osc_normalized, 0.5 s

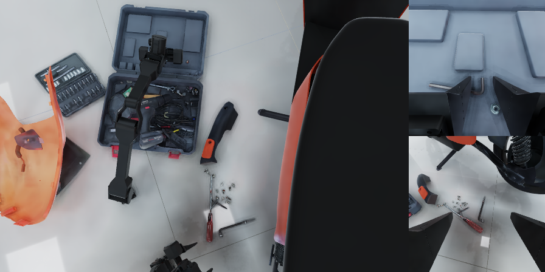R 177 -162 273, 76 2 -65, 2 -100 -1, 86. L 448 635 19, 38 55 -75, 82 -58 -1, 33. Camera 296 23 1217, 9 15 -98, 86 -51 0

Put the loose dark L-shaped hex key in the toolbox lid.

[0.000, 0.000, 0.000, 0.000, 0.000, 0.000, -1.00, -0.109, -0.115, 0.425, -0.004, 0.002, -0.001, 0.25]
